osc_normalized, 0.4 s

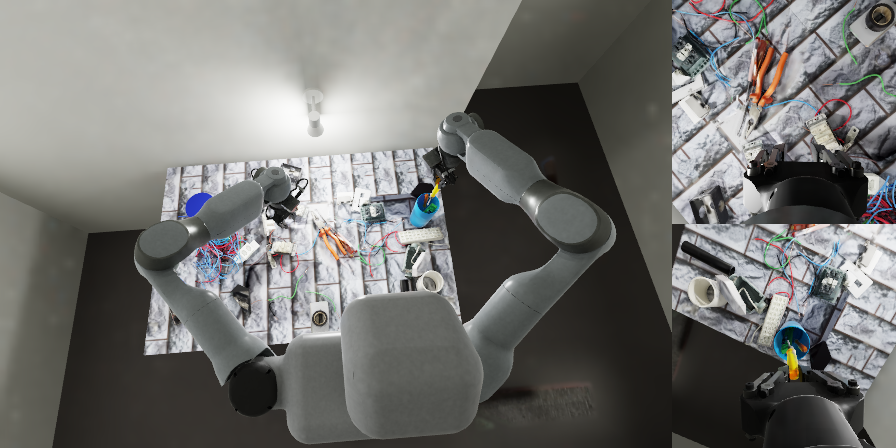R 532 -317 303, -1 -11 -99, 90 44 -6, 16. L 489 185 166, -6 -7 -100, -77 64 1, 38. Camera 53 41 1354, 33 -1 -94, -7 -100 -1

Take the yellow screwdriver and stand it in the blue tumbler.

[-0.010, 0.003, -0.403, 0.000, -0.005, 0.001, 1.00, 0.000, 0.000, 0.000, 0.000, 0.000, 0.000, 0.14]
